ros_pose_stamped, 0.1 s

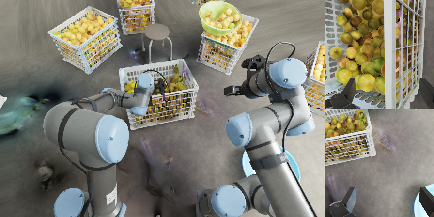R 370 -359 707, 45 1 -89, 0 -100 -1, 87. L 603 23 387, 41 0 -91, -90 -19 -40, 88. Camera -92 -36 1331, 54 -2 -84, -2 -100 1
right_pose: {position: {x: 0.3695, y: -0.3589, z: 0.7070}, orientation: {x: -0.972, y: 0.000, z: -0.233, w: 0.005}}
right_gripper: {position: 0.0874}
left_pose: {position: {x: 0.6031, y: 0.0226, z: 0.3870}, orientation: {x: -0.754, y: 0.622, z: -0.161, w: 0.133}}
left_gripper: {position: 0.0876}

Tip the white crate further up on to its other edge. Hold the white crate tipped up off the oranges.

right_pose: {position: {x: 0.3901, y: -0.3490, z: 0.6997}, orientation: {x: -0.972, y: 0.034, z: -0.231, w: 0.015}}
left_pose: {position: {x: 0.6034, y: 0.0228, z: 0.3871}, orientation: {x: -0.754, y: 0.623, z: -0.161, w: 0.134}}
